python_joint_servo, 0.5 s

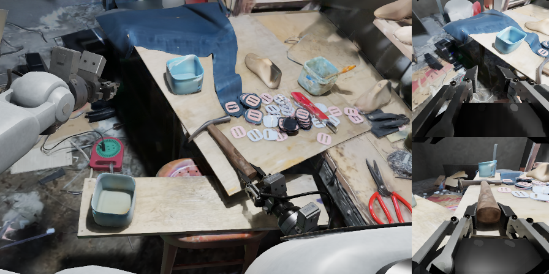R joints -79 73 5 91 6 12 -1, 449 -35 25, 88 43 -18, 44 -90 -1, 36. L joints -10 -21 62 -94 -82 17 -4, 628 314 177, 73 -29 -62, -37 -93 0, 37. Camera -10 194 838, 57 -13 -81, -10 -99 9
right.servo_j([-1.382, 1.280, 0.093, 1.596, 0.109, 0.210, -0.011])
right.gripper.move(0.036)
left.servo_j([-0.171, -0.363, 1.078, -1.644, -1.424, 0.305, -0.071])
left.gripper.move(0.037)

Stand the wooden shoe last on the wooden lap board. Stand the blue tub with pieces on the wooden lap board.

right.servo_j([-1.381, 1.278, 0.093, 1.596, 0.112, 0.210, -0.015])
right.gripper.move(0.062)
left.gripper.move(0.038)
